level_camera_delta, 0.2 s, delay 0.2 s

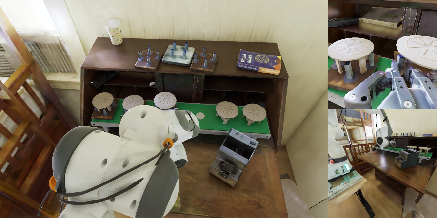R -65 788 648, -25 24 94, 97 0 26, 17. Camera 947, -3 77 63, 100 4 0

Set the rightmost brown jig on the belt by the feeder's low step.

R508486419499495500483
